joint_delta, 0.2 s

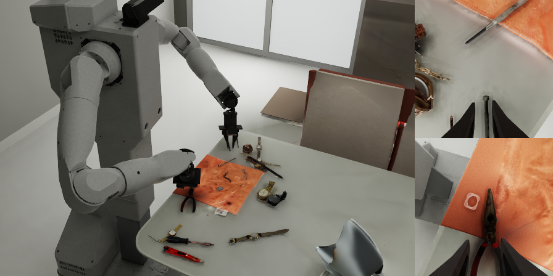R joints -50 -59 91 123 -10 -35 44, 316 -80 52, -12 40 -91, 95 30 1, 35. L joints -5 66 -30 -117 11 43 40, 369 282 15, 13 -31 -94, -92 -39 0, 19. Camera 910 -1437 1292, -29 77 -56, 93 35 0

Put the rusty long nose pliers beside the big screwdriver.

R501500494500499498500501 L502497498501499501502501
